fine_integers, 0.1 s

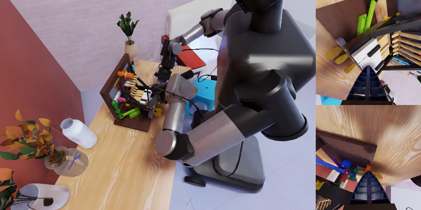R 357 -144 88, 21 54 -82, -95 -7 -29, 0. L 366 -9 171, 59 -27 -76, 69 -33 65, 0. Camera 220 458 796, 13 -55 -83, -97 -22 -1
35732,-14381,8807,-19375,16551,2693,0,36604,-926,17096,21199,13363,4995,0

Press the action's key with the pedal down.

35734,-14377,8796,-19366,16543,2692,0,36503,-923,16513,21214,13416,4958,0
